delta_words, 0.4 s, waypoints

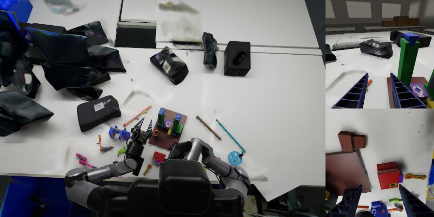R 49 1225 199, -36 93 6, -40 -9 -91, 71. L -70 1129 386, 34 1 94, 94 -1 -34, 45. Camera 1298, 2 93 38, 100 -2 0

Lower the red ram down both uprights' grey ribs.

R left 13 down 3 near 19 tipaway 5 ccw 7 tipright 2 open 1 L left 10 up 9 away 10 tipaway 0 open 1
